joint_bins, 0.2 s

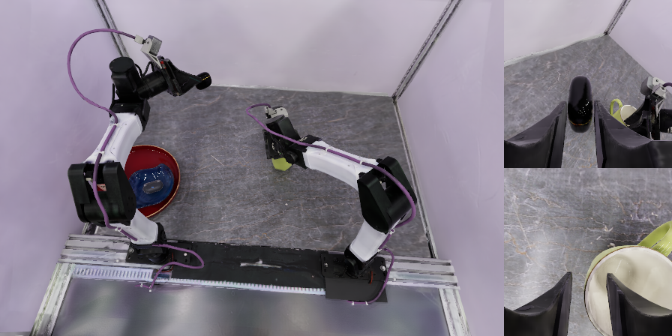R joints 40 99 68 -15 16 16, 358 -38 108, 68 24 -69, 32 -95 -1, 30. L joints 7 87 71 16 54 -23, 437 214 336, 68 -73 0, -67 -62 41, 22. Camera -191 6 919, 50 3 -87, 7 -100 1

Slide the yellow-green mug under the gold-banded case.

128 126 131 124 128 128 93 128 128 128 128 128 128 0
